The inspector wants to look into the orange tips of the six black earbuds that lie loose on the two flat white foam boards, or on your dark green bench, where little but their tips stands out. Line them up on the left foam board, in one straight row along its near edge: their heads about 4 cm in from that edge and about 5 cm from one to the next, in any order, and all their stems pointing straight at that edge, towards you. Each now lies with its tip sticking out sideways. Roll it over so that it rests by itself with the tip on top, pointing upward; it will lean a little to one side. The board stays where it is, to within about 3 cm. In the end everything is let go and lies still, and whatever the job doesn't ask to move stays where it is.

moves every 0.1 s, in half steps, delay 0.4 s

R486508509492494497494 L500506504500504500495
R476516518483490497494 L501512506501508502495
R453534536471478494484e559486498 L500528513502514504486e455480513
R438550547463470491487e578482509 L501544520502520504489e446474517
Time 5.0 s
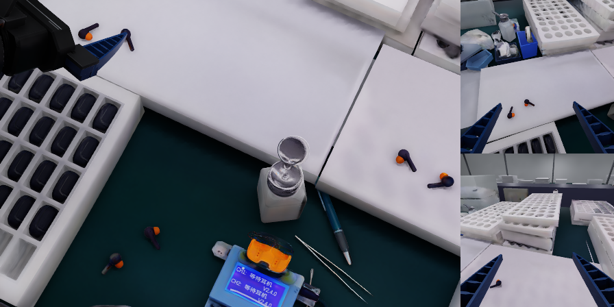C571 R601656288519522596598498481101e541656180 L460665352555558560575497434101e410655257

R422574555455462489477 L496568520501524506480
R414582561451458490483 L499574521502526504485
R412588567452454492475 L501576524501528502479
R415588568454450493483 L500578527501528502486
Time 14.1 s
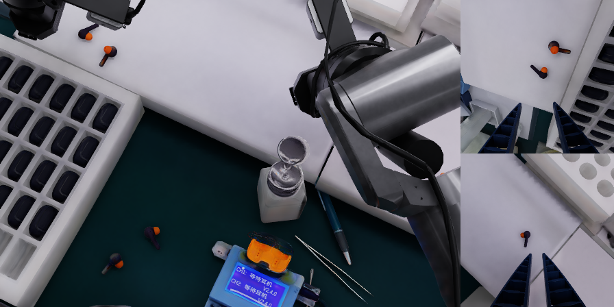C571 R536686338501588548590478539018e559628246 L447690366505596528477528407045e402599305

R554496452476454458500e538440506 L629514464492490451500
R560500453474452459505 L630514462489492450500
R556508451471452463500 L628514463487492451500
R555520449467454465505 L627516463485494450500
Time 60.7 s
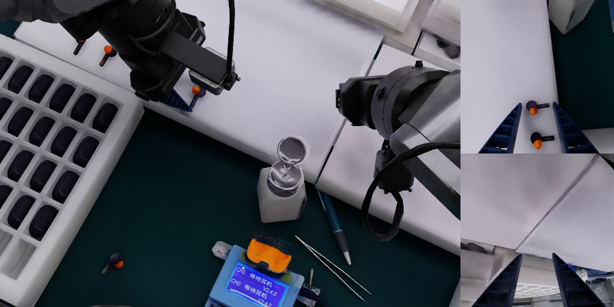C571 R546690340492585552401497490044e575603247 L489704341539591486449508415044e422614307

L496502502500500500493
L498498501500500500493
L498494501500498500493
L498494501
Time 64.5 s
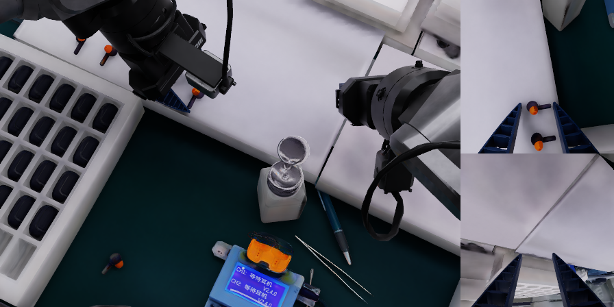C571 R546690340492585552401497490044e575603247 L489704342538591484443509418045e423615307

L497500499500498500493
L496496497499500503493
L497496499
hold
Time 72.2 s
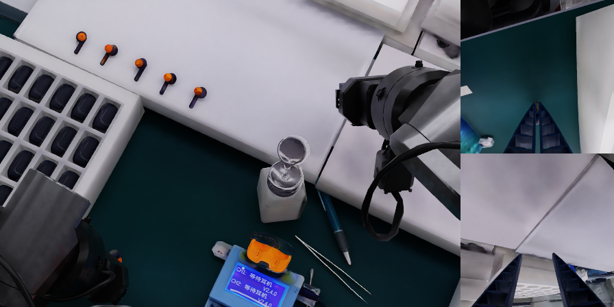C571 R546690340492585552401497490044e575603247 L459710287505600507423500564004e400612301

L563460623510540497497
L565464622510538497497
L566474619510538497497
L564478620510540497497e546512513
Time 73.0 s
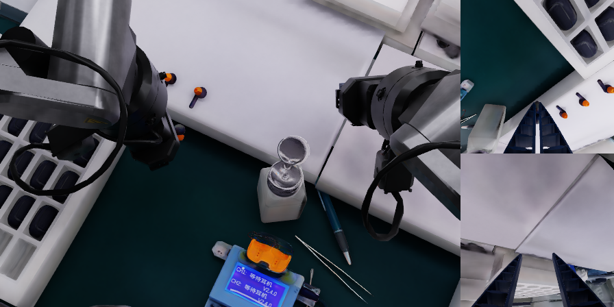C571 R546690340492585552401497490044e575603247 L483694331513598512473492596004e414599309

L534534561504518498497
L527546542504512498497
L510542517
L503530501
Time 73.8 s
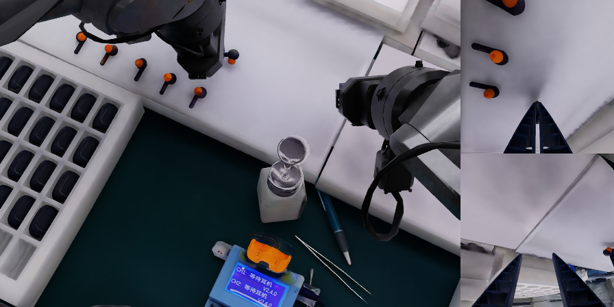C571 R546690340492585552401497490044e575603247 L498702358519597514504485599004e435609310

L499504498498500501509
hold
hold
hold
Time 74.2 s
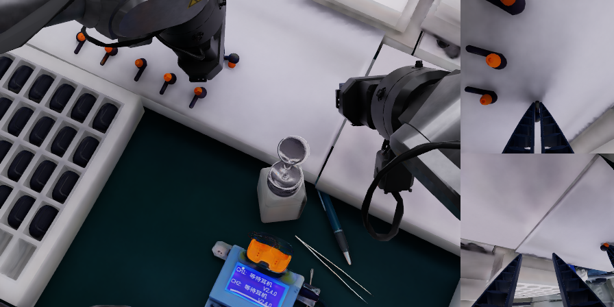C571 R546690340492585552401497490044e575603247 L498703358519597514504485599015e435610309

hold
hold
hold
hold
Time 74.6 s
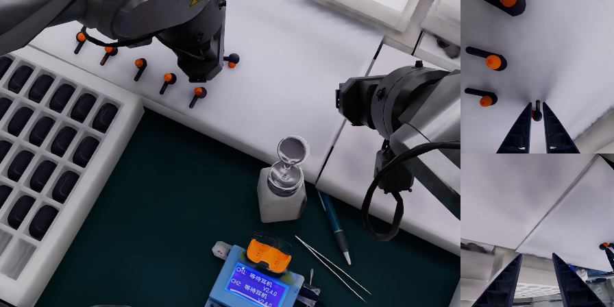C571 R546690340492585552401497490044e575603247 L498704357518597513504486599015e435610309

L500488500
L500476500
L501458502504488498500
L501448502503476496500
L501460502505462496507
L499476503507448492507
L501488497507438488510
L501492497508432485506
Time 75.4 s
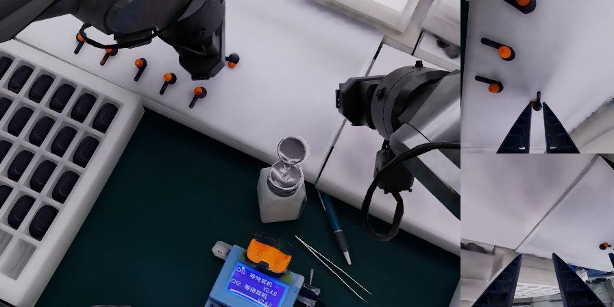C571 R546690340492585552401497490044e575603247 L498697356518597515494486599015e433607310

L504496494509430482509
L501502493508430480506e492530493
L501506493507432479509e495540489
L504508489508432474507
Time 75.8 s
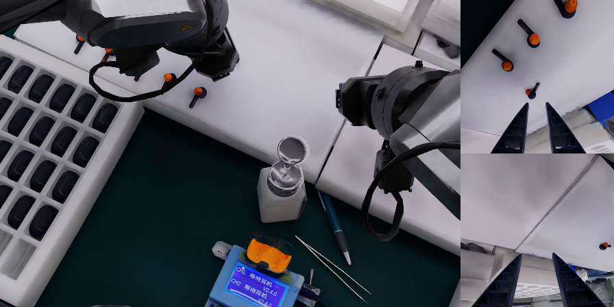C571 R546690340492585552401497490044e575603247 L498693357517595528448485584027e429605311

L505510491508442476508
L505512491507452479505
L504512494506464484500
L503512496503478488500
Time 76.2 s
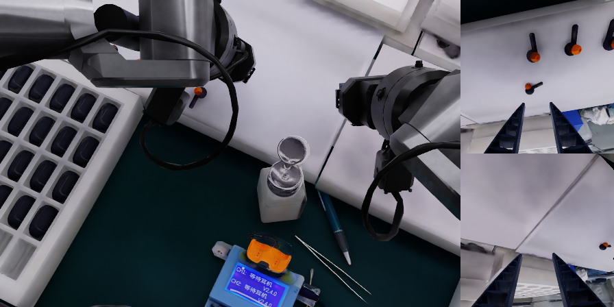C571 R546690340492585552401497490044e575603247 L498694356513590542410494543038e429610309

L502508499502490495500
hold
hold
L499498503
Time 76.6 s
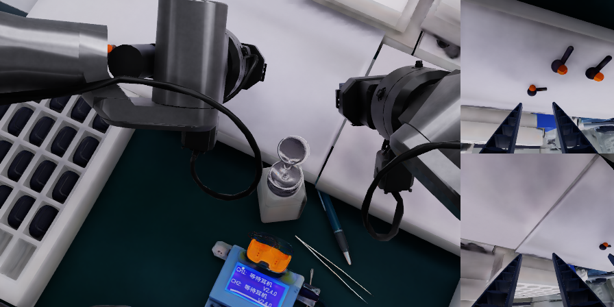C571 R546690340492585552401497490044e575603247 L499696355512587549401505516043e430615308

hold
hold
hold
L501512506
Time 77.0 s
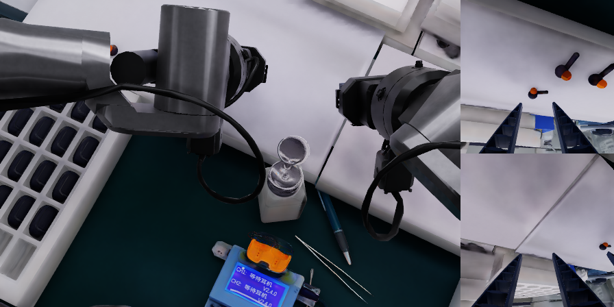C571 R546690340492585552401497490044e575603247 L499697354512587549401505515043e430616307

L502524513
L502534513
L501536511
L502528508
L502520504
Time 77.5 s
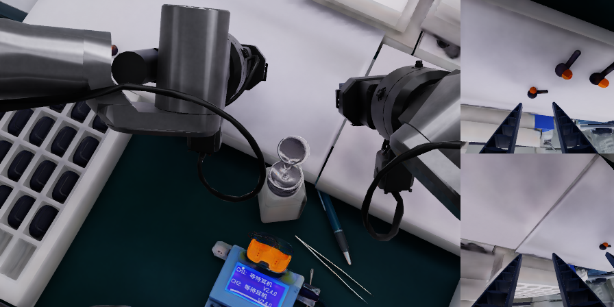C571 R546690340492585552401497490044e575603247 L499699356512586549401505515043e431617307

L503510501499500498478
L499506498500500500478
L500502500500500500487
L499502498500500500492
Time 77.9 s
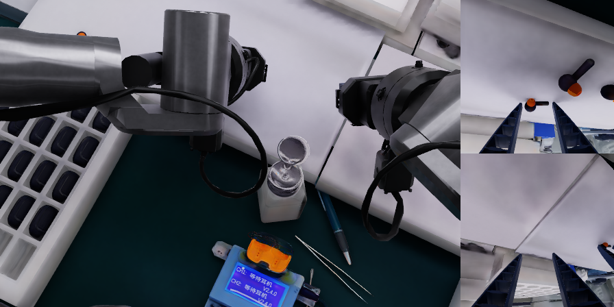C571 R546690340492585552401497490044e575603247 L499704358512586549401505515043e433619306

L499498498498500501492
L499496498498500501492
L500496500
hold
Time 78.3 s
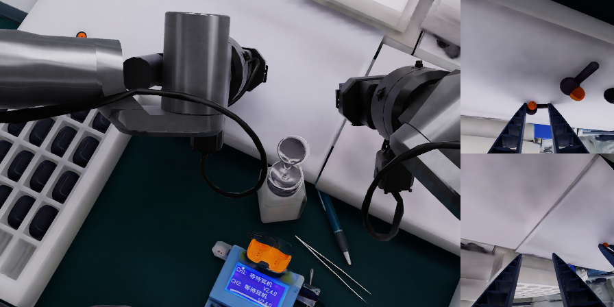C571 R546690340492585552401497490044e575603247 L499704358512586549401505515029e433620306

hold
hold
hold
hold
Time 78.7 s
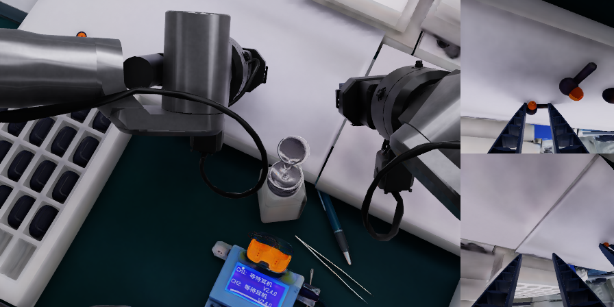C571 R546690340492585552401497490044e575603247 L499704358512587549401505515029e433619306

hold
L500488500
L500478500
L504462494495494489490
L505454487488488479490
L503464479475478466490
L501482471465470455490
L500492467454462451490
L501496460445458451490
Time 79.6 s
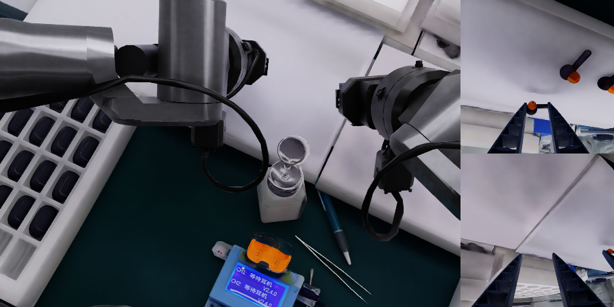C571 R546690340492585552401497490044e575603247 L500697357516588546401512510029e428617307

L500498462440456453490
L498502463435456458490
L499504465430458465490
L501506464428460470490e503544479
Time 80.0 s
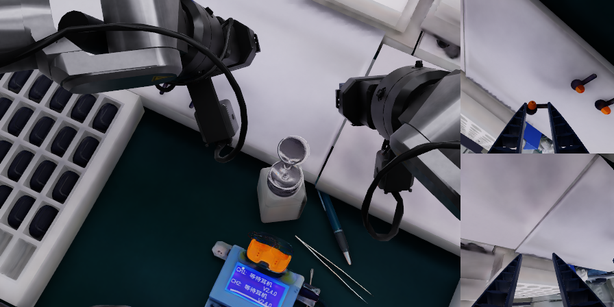C571 R546690340492585552401497490044e575603247 L501694349538590523413543476029e418617306

L502514468434466478490e520546482
L502520468440472482490
L503528479456480488490
L503540483470488492490
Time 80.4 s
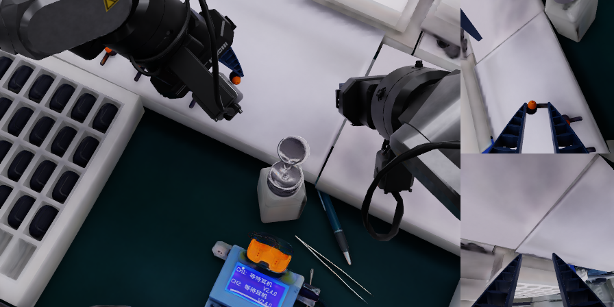C571 R546690340492585552401497490044e575603247 L501693341559581494439539431029e414621302

L504536489483494497490
L503524496
L504514498
L504512498
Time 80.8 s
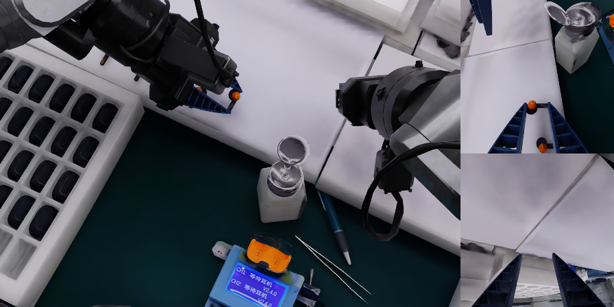C571 R546690340492585552401497490044e575603247 L501699336568570478454518413029e419628300

L504506498500500500517
L504500498500500500517
L501500497500500500512
hold
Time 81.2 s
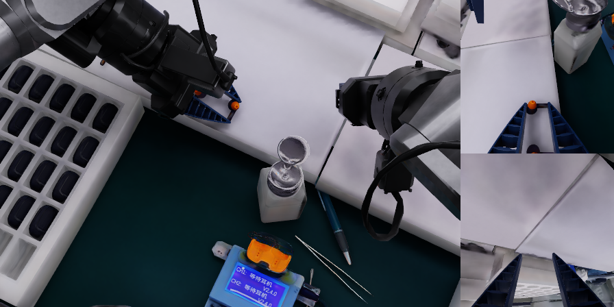C571 R546690340492585552401497490044e575603247 L502703336568569477455516412029e423629300

hold
hold
hold
hold
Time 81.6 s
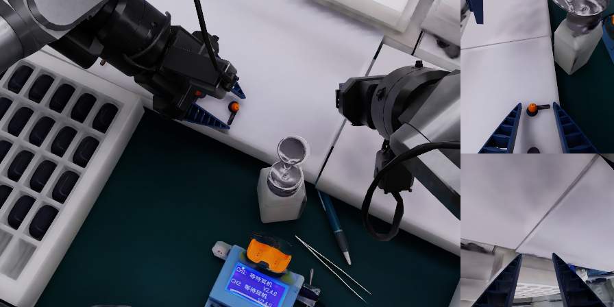C571 R546690340492585552401497490044e575603247 L502703335569569477455516412045e423629300

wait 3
L500488500
L500476500
L494454505508498512500
L484438508513496523500
L475434512524494537509
L467442518531492551509
L463444520538492561513
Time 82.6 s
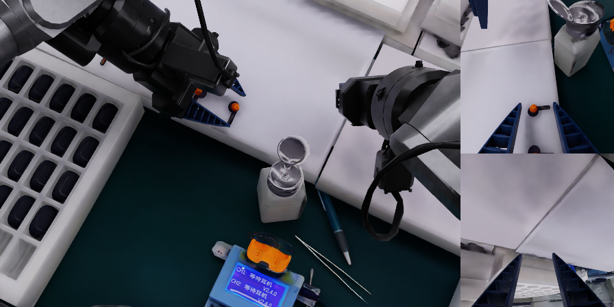C571 R546690340492585552401497490044e575603247 L501698336566572479456514411045e419626301

L455446526542488569509
L462454523539490563511
L472464520535492554507
L483482510523494538506
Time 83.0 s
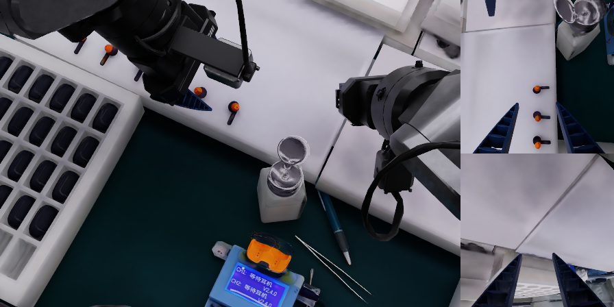C571 R546690340492585552401497490044e575603247 L493687339536593500459516410057e416614306

L490492507517498525500
L494498505509498514500e525476506
L501496502e511478504
L502494504
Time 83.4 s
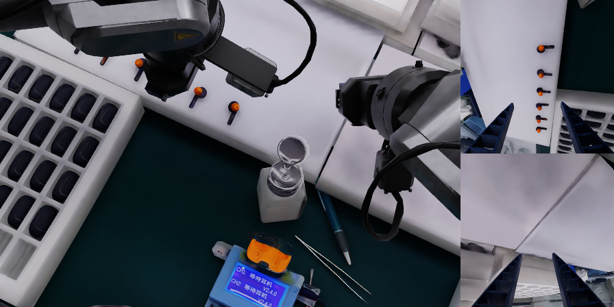C571 R546690340492585552401497490044e575603247 L486681343497597524459521411068e426605310

hold
hold
hold
hold
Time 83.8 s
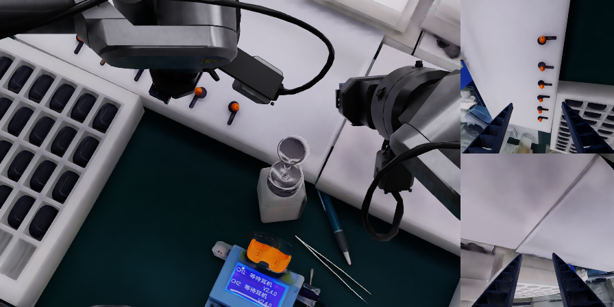C571 R546690340492585552401497490044e575603247 L485680344491596528458522412070e431602311

hold
hold
hold
hold
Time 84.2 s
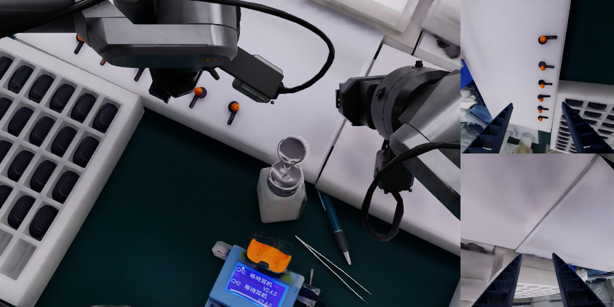C571 R546690340492585552401497490044e575603247 L485680344491596527458522412070e431602311

hold
hold
hold
hold
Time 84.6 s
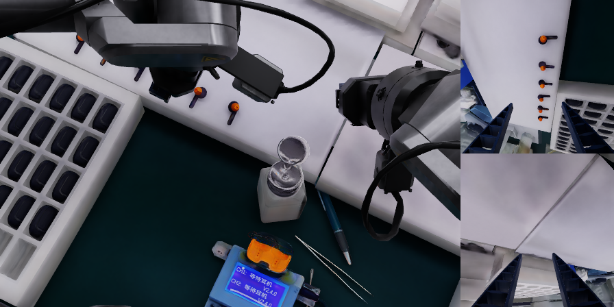C571 R546690340492585552401497490044e575603247 L485680344491596527458522412070e431602311

hold
hold
hold
hold
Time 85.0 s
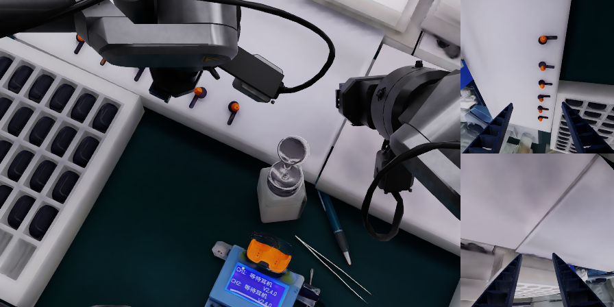C571 R546690340492585552401497490044e575603247 L485680344491596527458522412070e431602311

done
